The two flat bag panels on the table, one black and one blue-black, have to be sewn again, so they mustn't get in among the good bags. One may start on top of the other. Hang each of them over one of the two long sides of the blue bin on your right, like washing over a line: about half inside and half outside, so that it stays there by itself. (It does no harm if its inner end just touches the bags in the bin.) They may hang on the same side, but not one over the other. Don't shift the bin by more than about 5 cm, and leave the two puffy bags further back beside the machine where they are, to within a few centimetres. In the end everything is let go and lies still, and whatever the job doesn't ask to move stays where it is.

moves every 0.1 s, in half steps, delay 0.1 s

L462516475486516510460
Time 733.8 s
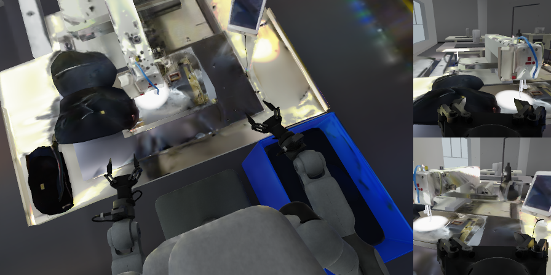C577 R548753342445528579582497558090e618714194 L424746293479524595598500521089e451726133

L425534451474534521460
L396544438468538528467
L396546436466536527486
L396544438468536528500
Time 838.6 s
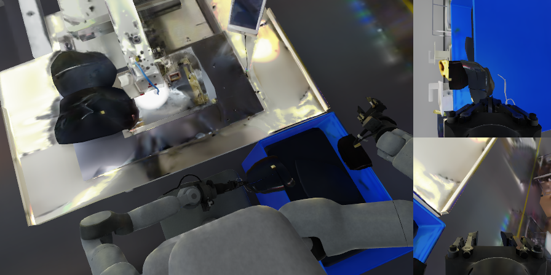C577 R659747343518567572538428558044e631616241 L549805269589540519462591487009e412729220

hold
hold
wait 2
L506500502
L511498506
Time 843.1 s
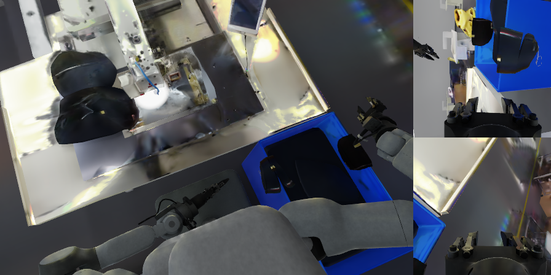C577 R659747343518567572538428558044e631616241 L523777269577533555474594480044e391717193

hold
hold
hold
hold
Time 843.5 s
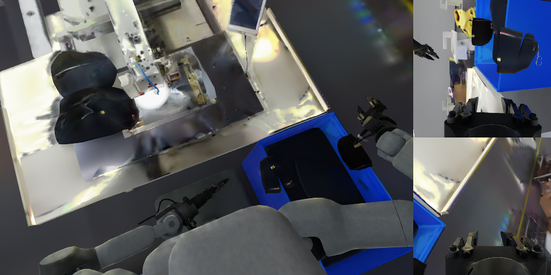C577 R659747343518567572538428558044e631616241 L523777269577533555474594480044e391717193

hold
hold
hold
hold
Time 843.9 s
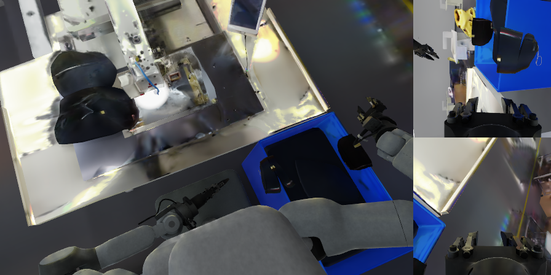C577 R659747343518567572538428558044e631616241 L523777269577533555474594480045e391717193

done
